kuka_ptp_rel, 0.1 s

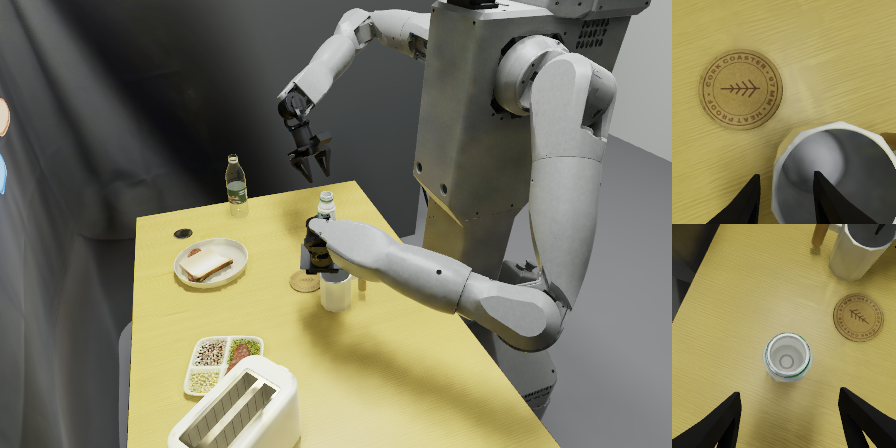R joints -69 -84 92 122 -24 -6 63, 353 -249 243, -20 53 -82, 94 34 0, 60. L joints 25 34 -49 -105 -21 28 81, 426 7 113, -18 -44 -88, -94 35 1, 32. Camera 691 841 854, -28 -78 -56, -94 34 0

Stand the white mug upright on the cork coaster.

R: GRIP(60.2)
L: PTP_REL {A1 -0.40, A2 -0.49, A3 -0.49, A4 0.45, A5 -0.56, A6 0.03, A7 -0.83}
L: GRIP(32.0)
